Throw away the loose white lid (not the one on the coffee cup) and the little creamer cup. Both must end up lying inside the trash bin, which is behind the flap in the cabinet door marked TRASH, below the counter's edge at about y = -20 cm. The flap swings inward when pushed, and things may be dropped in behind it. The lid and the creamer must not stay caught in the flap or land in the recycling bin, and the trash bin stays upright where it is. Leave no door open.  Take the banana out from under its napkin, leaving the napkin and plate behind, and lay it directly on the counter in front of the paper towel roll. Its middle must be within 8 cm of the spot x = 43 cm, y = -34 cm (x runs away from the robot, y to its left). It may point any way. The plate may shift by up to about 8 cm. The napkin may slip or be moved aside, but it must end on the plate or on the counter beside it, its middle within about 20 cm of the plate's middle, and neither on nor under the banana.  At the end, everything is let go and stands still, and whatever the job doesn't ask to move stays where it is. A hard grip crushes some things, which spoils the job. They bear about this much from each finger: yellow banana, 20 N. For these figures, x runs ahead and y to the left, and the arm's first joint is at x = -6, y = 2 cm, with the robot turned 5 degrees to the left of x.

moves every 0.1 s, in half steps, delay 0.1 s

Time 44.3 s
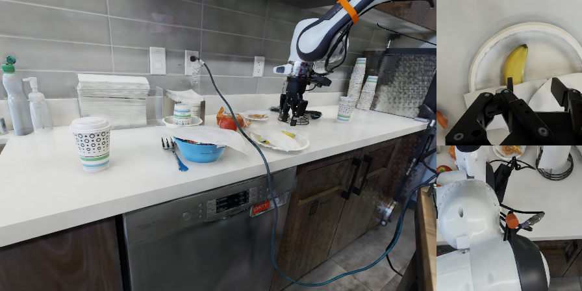C521 R569557462499600501529502404056e634430382

hold
R504494498
R505492497
R502494494
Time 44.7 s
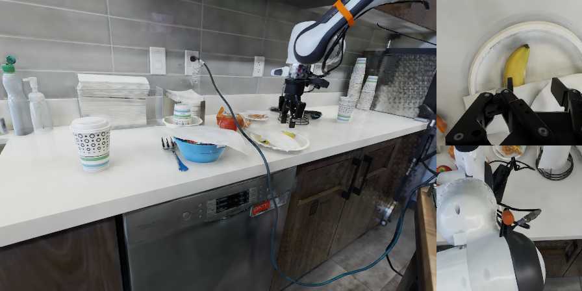C521 R569559462500600501528501404056e632431383

R502496494
R501496493
R501496493
R502496494
R501496496
R501498496
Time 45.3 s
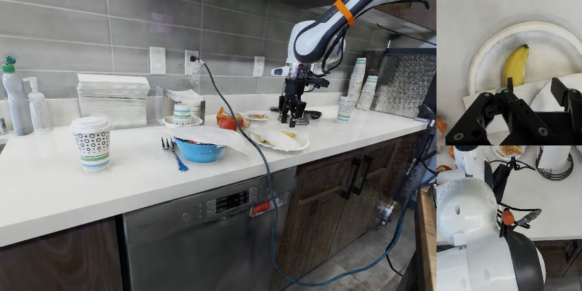C521 R569558462500600501528501404056e632431382

R502500494
R504502495
R502502497
hold
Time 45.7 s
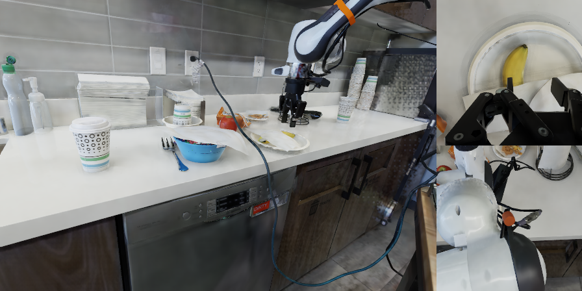C521 R569558462500600500528500404056e633431382

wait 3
R498514522
R497528543500498500500
R496560548
R493590551500496500500
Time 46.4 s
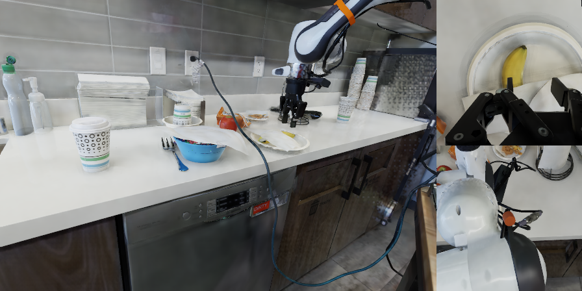C521 R570559462500600500527500404056e632431383

R478590541503486500500
R462580529503478500500
R448552518503472502500
R439530510503470502500
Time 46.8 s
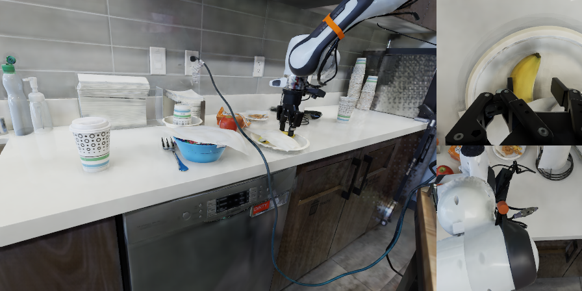C521 R569570465501600499535499406056e627436387

R441516504503470502500
R444512499502470501500
R452512500502472501500
R459514501503474500500
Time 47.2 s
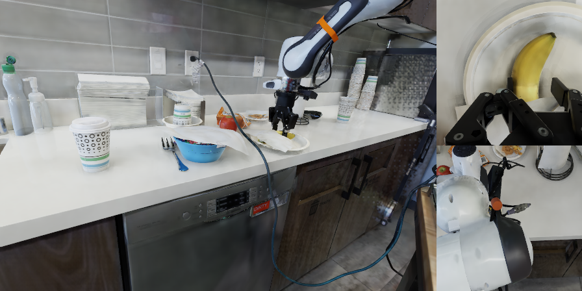C521 R562570463499600499545500411056e625437388

R471514505503482500500
R481516511501488498500
R486514514501492498500
R489514517501494498500
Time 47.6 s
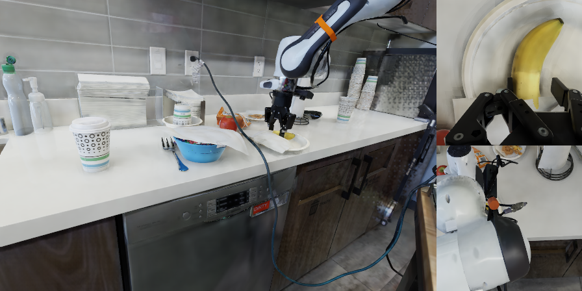C521 R559570461499600499552500414056e624438388

R490514515
R490514515
R492514514
R494510511
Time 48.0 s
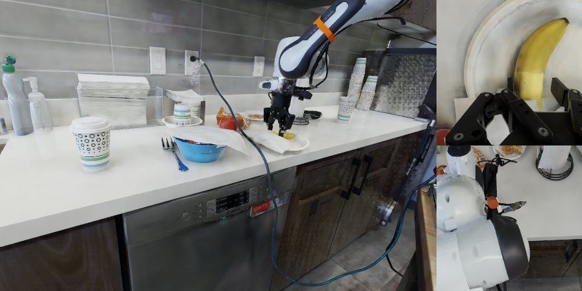C521 R558571462499600499553500415056e623439388

R498506509
R501500506
R503496502
R504496498
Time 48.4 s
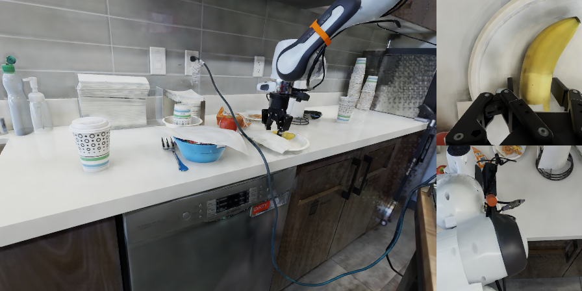C521 R557572463499600500554500416056e622440390

R502496497
R504496495
R504496495
R504496495
R504496495
R504496495
R504496495
R504496495
R504496495
R504498495
